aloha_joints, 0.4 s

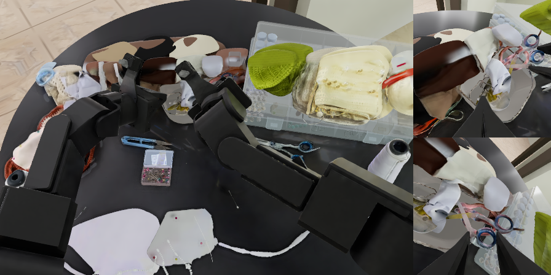R joints -47 5 63 -62 -9 -25 56, 625 -27 81, 81 -9 -58, 31 -78 55, 33. L joints 44 -11 -23 41 33 -39 -27, 639 88 60, 56 -69 -47, -68 -70 21, 0. Camera 105 42 757, 53 -4 -85, -8 -100 0
[0.775, -0.200, -0.406, 0.710, 0.573, -0.687, -0.476, 0.00, -0.824, 0.091, 1.108, -1.086, -0.153, -0.433, 0.972, 0.33]

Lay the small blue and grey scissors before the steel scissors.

[0.775, -0.200, -0.407, 0.710, 0.573, -0.687, -0.476, 0.00, -0.758, 0.018, 1.178, -1.024, 0.118, -0.771, 1.073, 0.29]
